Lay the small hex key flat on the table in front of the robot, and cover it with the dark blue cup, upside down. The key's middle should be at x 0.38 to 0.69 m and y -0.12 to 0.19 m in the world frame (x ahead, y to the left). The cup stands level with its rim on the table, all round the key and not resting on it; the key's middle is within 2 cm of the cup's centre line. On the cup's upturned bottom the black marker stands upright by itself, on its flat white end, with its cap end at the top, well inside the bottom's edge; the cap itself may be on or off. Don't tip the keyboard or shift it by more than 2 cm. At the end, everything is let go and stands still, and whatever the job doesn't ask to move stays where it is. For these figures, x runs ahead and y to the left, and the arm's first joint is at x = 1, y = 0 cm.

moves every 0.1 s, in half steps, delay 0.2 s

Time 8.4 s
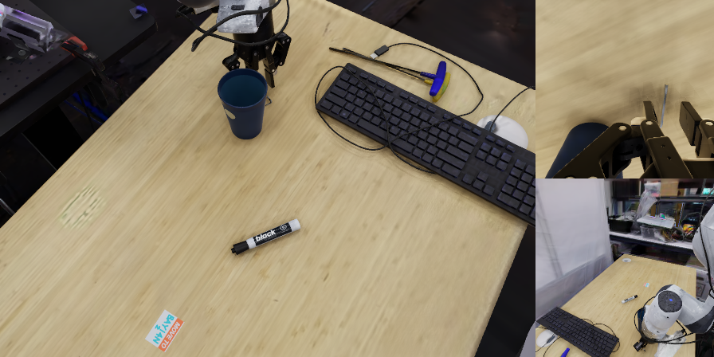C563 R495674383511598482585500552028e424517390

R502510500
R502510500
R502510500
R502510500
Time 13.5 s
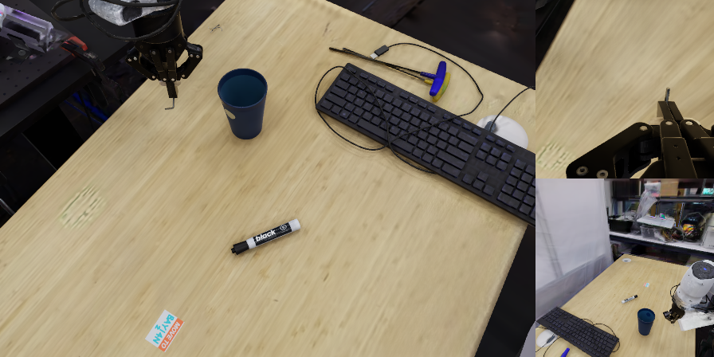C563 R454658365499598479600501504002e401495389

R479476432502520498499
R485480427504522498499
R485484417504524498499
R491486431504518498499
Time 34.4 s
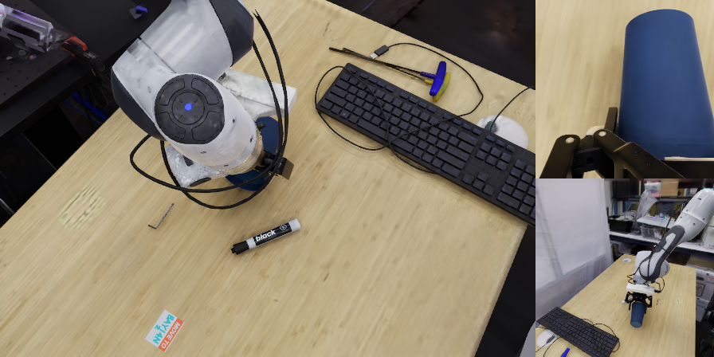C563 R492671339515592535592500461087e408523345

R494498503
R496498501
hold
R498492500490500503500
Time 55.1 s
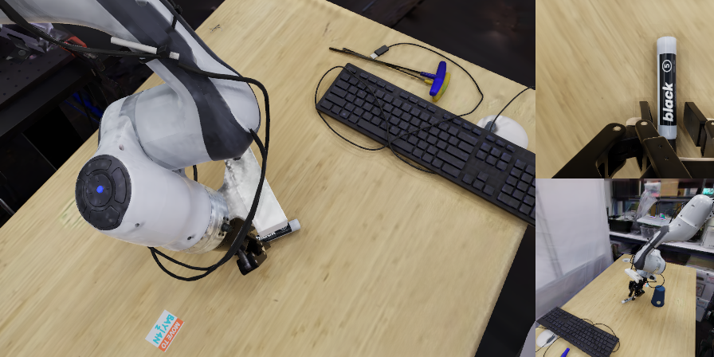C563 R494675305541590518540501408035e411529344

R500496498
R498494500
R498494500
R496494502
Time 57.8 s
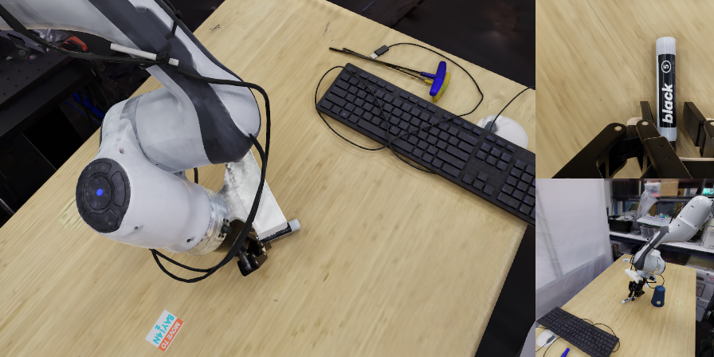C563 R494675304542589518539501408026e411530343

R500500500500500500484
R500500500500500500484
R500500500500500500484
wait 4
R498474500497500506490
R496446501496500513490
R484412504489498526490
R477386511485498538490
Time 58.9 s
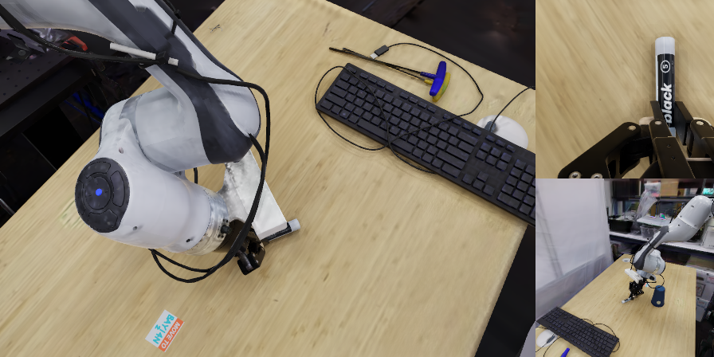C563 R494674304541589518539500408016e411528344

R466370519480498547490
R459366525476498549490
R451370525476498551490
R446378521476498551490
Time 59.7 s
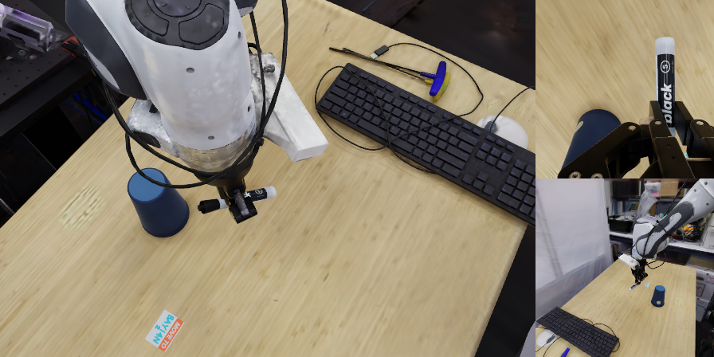C563 R483640307499600502542502409016e411506371

R449384509470498548490
R452382504470496548490
R452380502468496547490
R454382500466496547490
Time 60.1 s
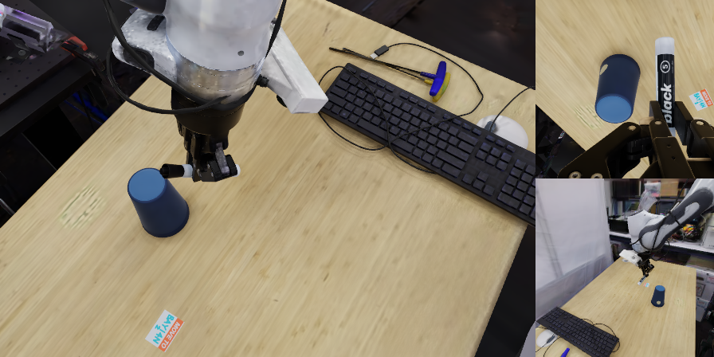C563 R472623311475596492543504410016e406500380

R444390501464496547490
R436398504464494547490
R440450504465494545490
R446496503465494541490
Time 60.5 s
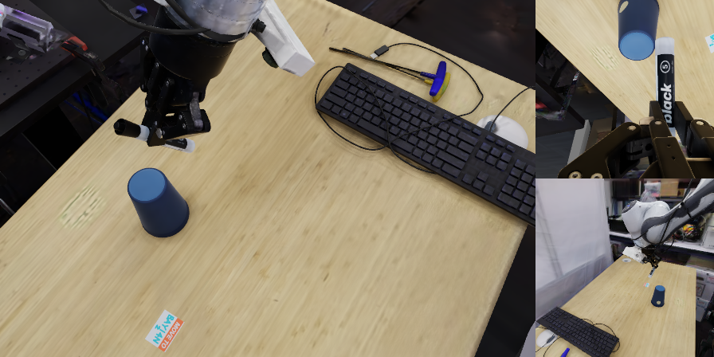C563 R461608314452586481543505410016e403497385

R463524497470494532490
R478554489470492532490
R495566480470492532490
R505570477468492532490
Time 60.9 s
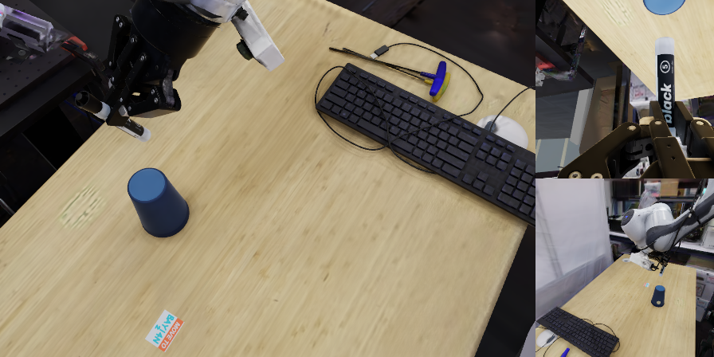C563 R450606318437573473544505410016e404497388

R517552476471492526490
R527542474473492522490
R535530473474492519490
R537524473476492517490
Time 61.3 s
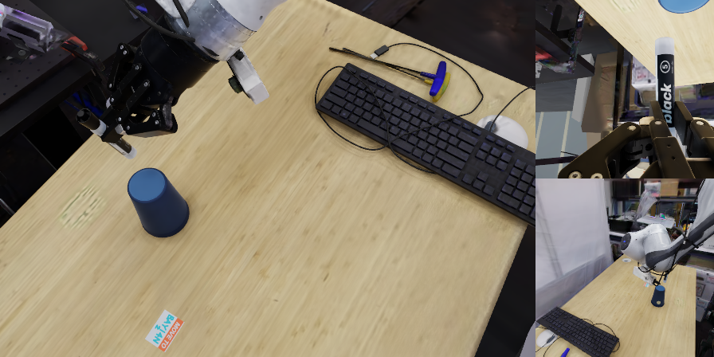C563 R445616318428561468544505410016e412503391

R537522475478492515490
R537520475479492513490
R535518477479492511490
R535516477481492511490
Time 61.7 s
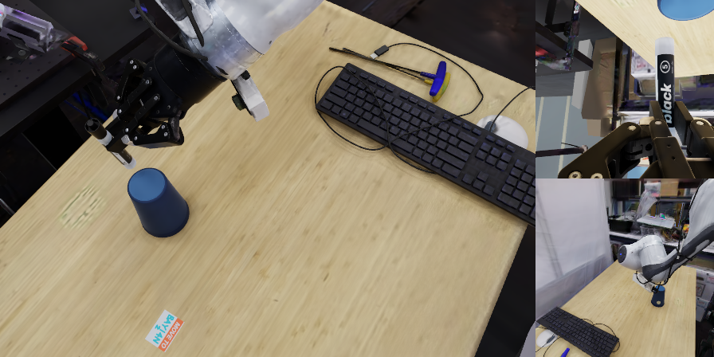C563 R445620318424555465544505410016e418509392

R535516477481492511490
R535516477481492511490
R535512477481492509490
R534508480483492506490
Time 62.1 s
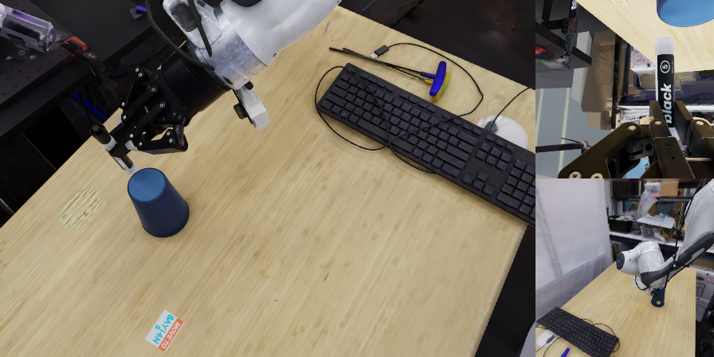C563 R445623318422551464544505410016e421513393

R534504480484492504490
R534500480486492502490
R534498480486492502490
R534498480486492502490
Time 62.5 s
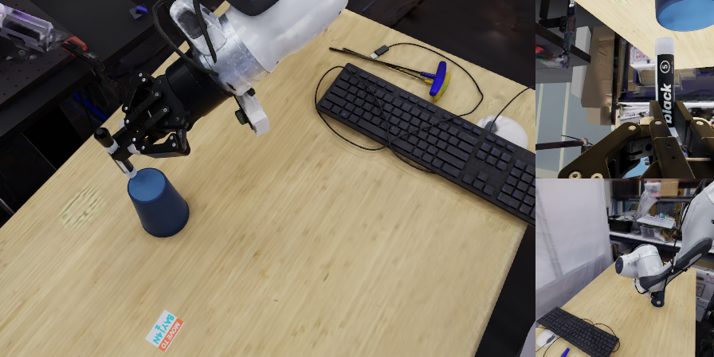C563 R445625317421548463544505410016e423516394

R530500484488494502490
R521504489492496503490
R511504494494498503490
R503502496
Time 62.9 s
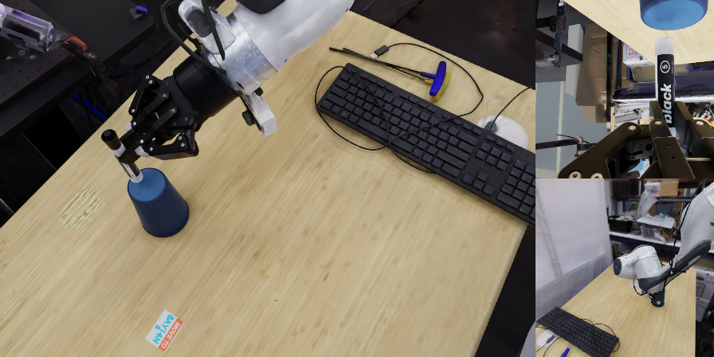C563 R448624316422546459547501412016e424517394

hold
R498496500
R498494502
R496494502
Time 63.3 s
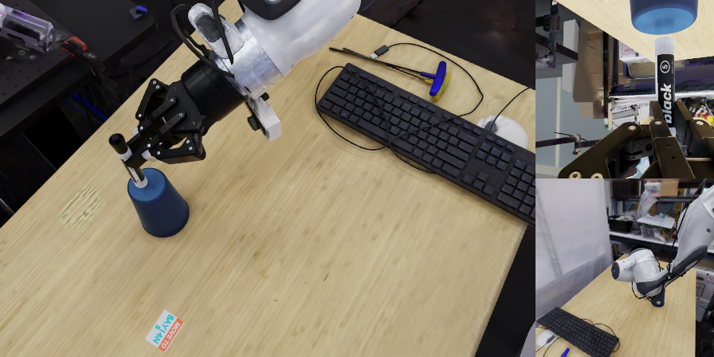C563 R450625315421544457547499412016e426520394

R496496502
R496496502
R496496502
R496496502
R496496502
R496498502
R497498504
R494500503
R494502503
R494502503
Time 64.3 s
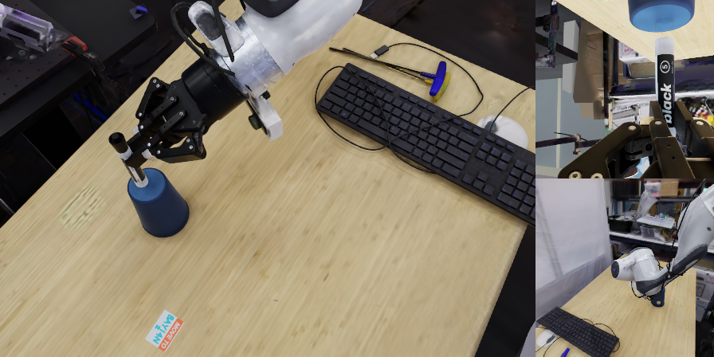C563 R450624315421545457547499412016e425519394

R496502502
hold
hold
hold
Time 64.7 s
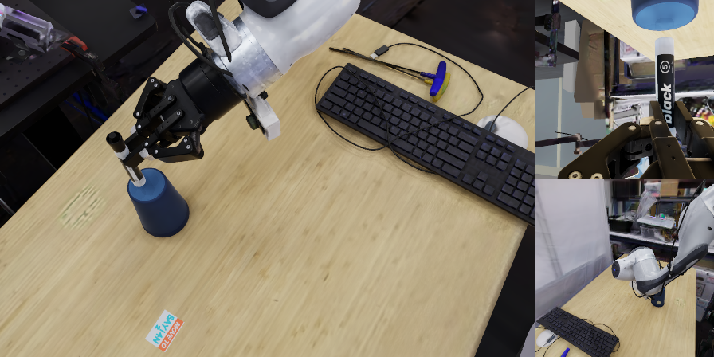C563 R449624315421544458547499412016e425519394

hold
R509516505
R515528508
R515536506
R512540502
R510536499
R509532495
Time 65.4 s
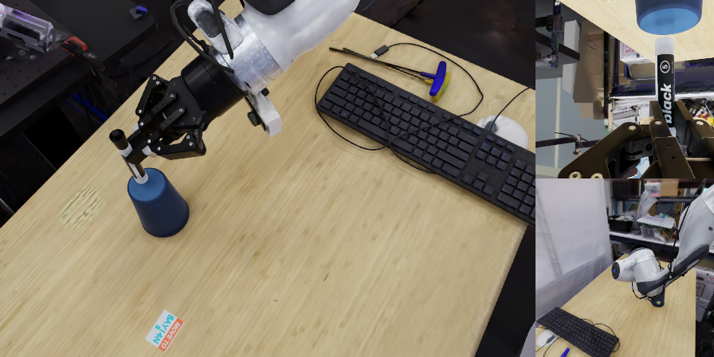C563 R450625316422545457548500412016e425519395

R509528495
R509526495
R509524495
R509524495
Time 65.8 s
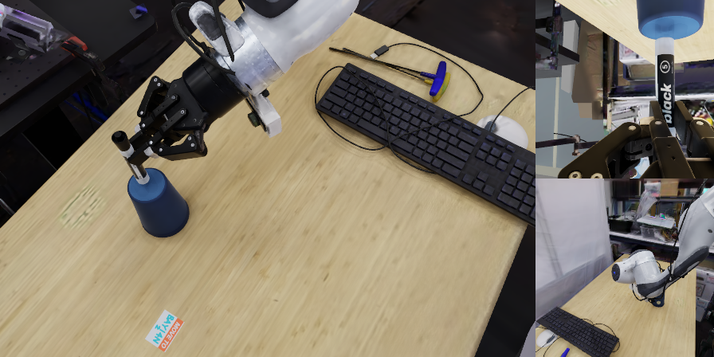C563 R450626317422545457548500412016e426520395

R509522493
R509516491
R509508491498502498535
R507502493498500498535
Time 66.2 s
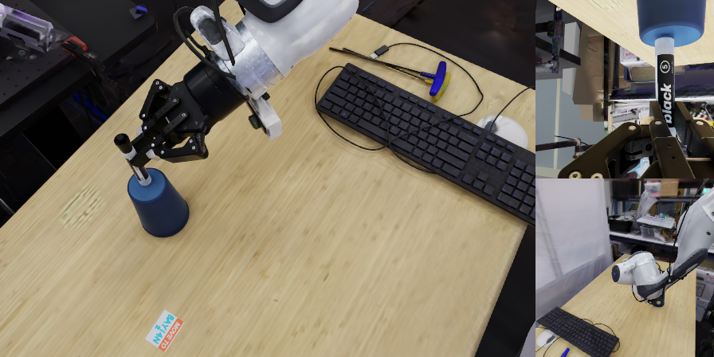C563 R450629317422545457548500412016e426521395

R504502498500500498535
R500502500500500500523
R500500502500500500512
hold
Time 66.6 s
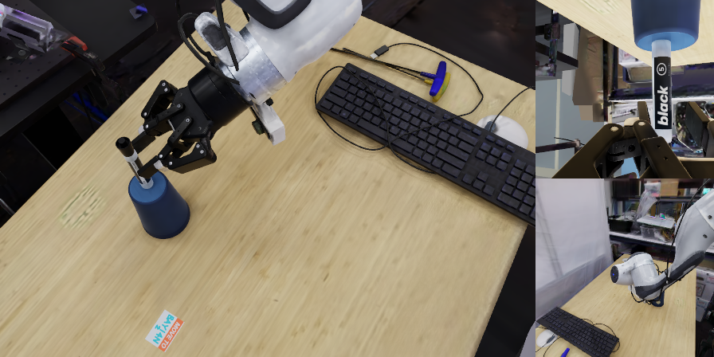C563 R451630316422545457548499412044e427523394

hold
R498496502
R498498502
R498498502
R498498502
R498498502
R513484510
R531472520
R553452533
R570436545
R581426550
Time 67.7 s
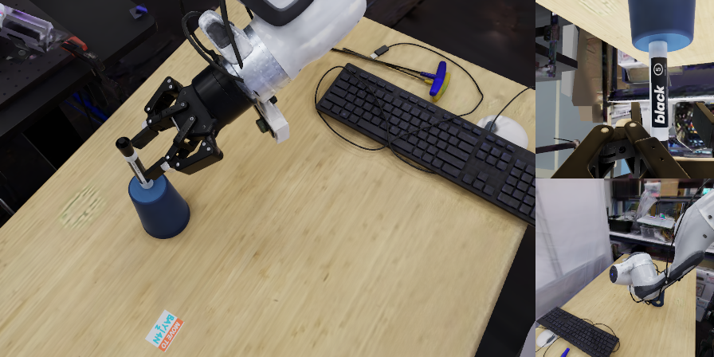C563 R454629316422545457548499412050e427523395

R585424551
R561446536
R537470519503498506500
R515492504503500506500
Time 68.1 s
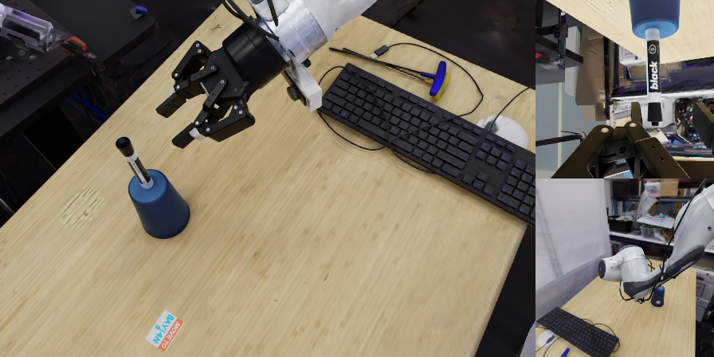C563 R465618323423547457547497412050e427523396

R502502498501500508500
R498502496501500508500
R499500496501500508500
R501498496
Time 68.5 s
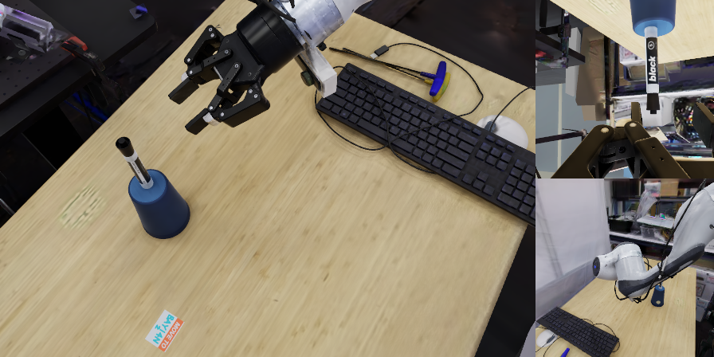C563 R468616325423547457547498412050e428524396

R503496496
R502496498
hold
hold
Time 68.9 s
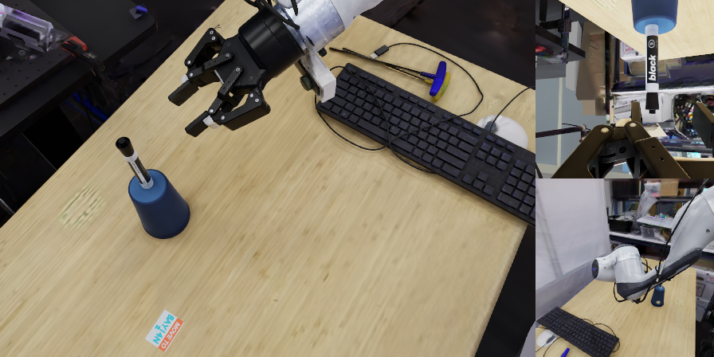C563 R468616325421545457547499412050e429526397

hold
hold
hold
hold
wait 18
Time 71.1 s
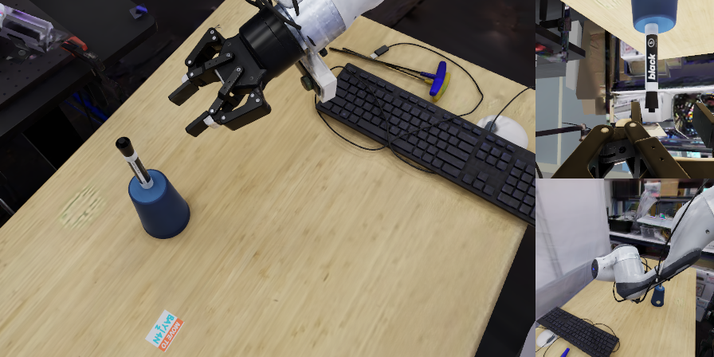C563 R468616325421544458547500412050e429527397

hold
hold
hold
hold
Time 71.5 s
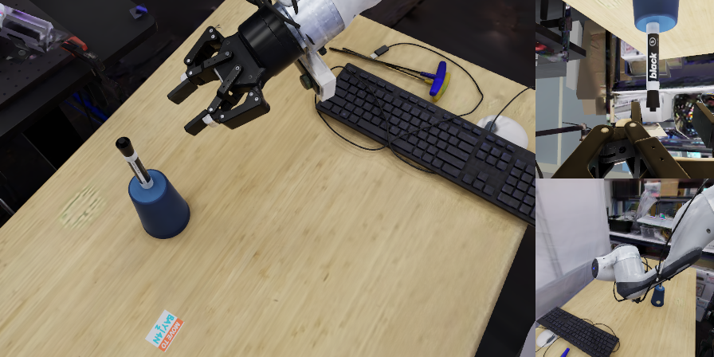C563 R468616325421545458547500412050e429526397

done
